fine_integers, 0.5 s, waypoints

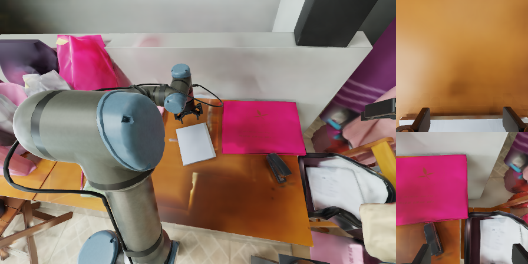R 380 -365 413, 46 -1 -89, 0 -100 1, 87. L 604 188 38, 0 0 -100, 38 -93 0, 80. Camera 74 0 760, 53 15 -83, 16 -98 -8
37985,-36478,41254,30417,30,7473,8739,60365,18752,3828,30817,6039,14,8046

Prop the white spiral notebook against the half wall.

37986,-36478,41256,30417,31,7474,8739,60060,18801,724,30775,6277,-47,8021
